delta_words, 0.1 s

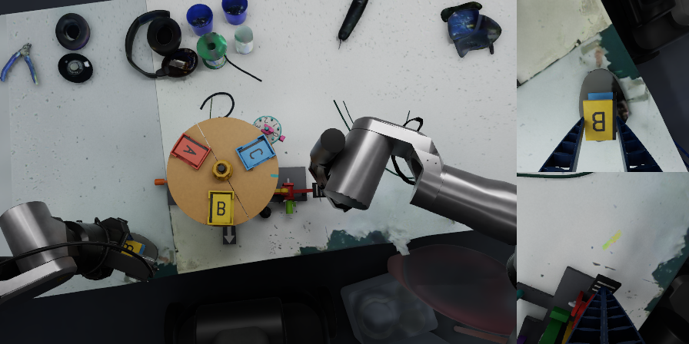R 140 778 94, -1 100 0, 53 1 -85, 0. L -295 810 -34, 12 99 -4, -35 0 -94, 39. Camera 859, 0 99 17, 100 0 0

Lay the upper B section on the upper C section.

R right 0 L down 5 near 2 tipleft 1 close 6
